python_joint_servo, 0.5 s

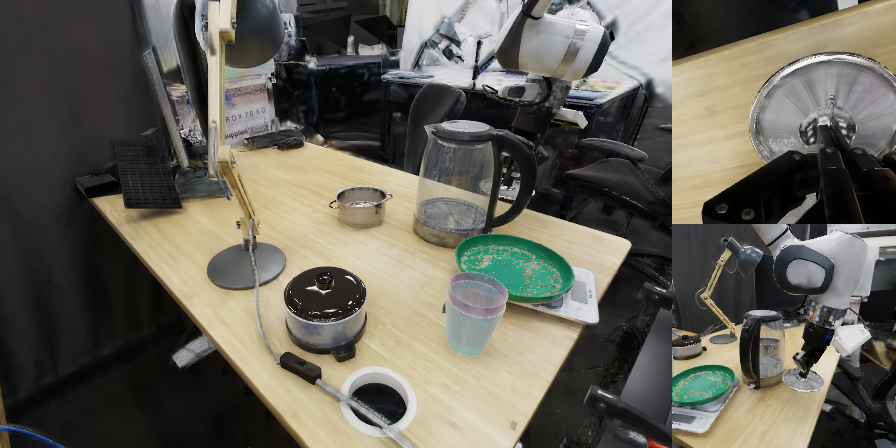R joints -8 36 -26 -110 42 132 -138, 523 -287 82, 8 23 -97, -96 26 -1, 4. Camera 209 526 406, 66 -58 -49, -67 -74 -2
arm.servo_j([-0.133, 0.636, -0.462, -1.928, 0.727, 2.301, -2.405])
arm.gripper.move(0.004)

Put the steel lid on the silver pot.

arm.servo_j([-0.092, 0.668, -0.490, -1.762, 0.718, 2.261, -1.920])
arm.gripper.move(0.000)
